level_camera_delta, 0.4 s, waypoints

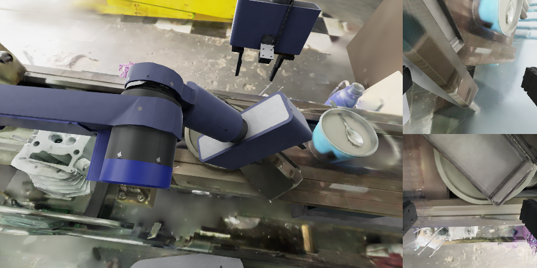R 150 316 362, -3 98 -19, -99 0 13, 77. L 171 327 156, 72 68 10, 68 -73 9, 81. Base. Head -6 60. Camera 491, 6 86 50, 100 -7 0

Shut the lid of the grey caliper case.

R500500500500500500501 L522501517500500500501 B500500500 E500500
